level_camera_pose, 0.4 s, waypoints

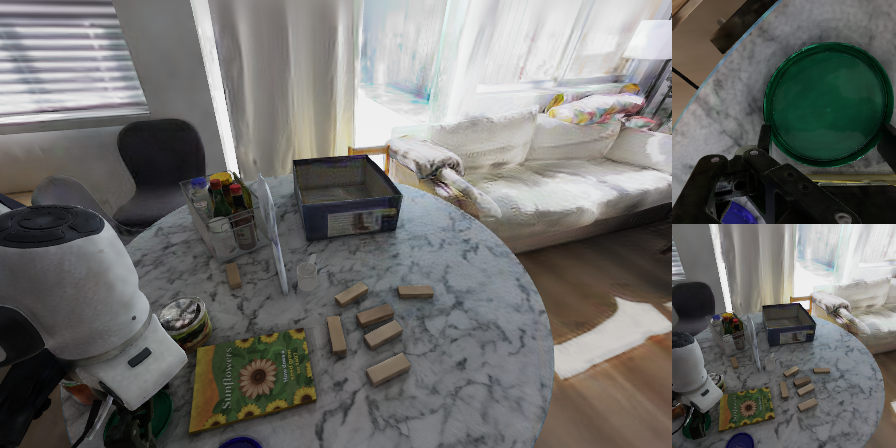R -261 479 190, -8 100 -3, -25 1 97, 79. Camera 504, 0 57 82, 100 -1 0
R435620298492600497475501597079

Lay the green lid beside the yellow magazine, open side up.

R436624299493600498474500597039
